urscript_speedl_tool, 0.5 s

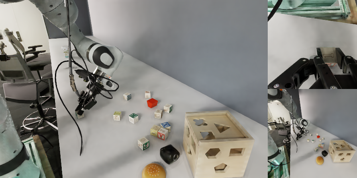R -285 438 684, -57 71 -41, -59 0 81, 30. Camera 471, -3 44 90, 100 6 0

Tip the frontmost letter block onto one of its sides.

speedl(in_tool([0.004, 0.001, -0.004, 0.00, -0.01, 0.00]), a=5)
rq_move(255)
